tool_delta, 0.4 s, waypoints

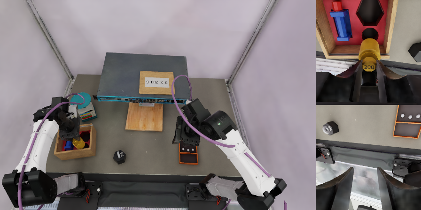R 109 686 291, -29 91 30, 95 32 -5, 46. L -379 801 351, -4 97 23, 99 0 17, 27. Camera 964, 2 82 57, 100 -3 0

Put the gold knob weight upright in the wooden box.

R500500500500500500501 L498501531501501500473
